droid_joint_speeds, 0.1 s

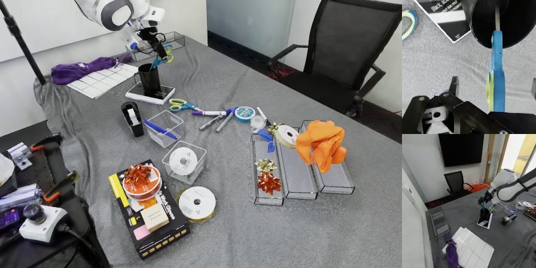R joints 13 30 2 -113 7 166 14, 682 189 163, 35 15 -93, 7 98 18, 88. Camera 266 -728 607, 40 62 -67, 81 -58 -5

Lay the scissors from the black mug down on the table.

[0.01, 0.01, 0.00, 0.01, 0.00, 0.01, 0.01, 0.00]
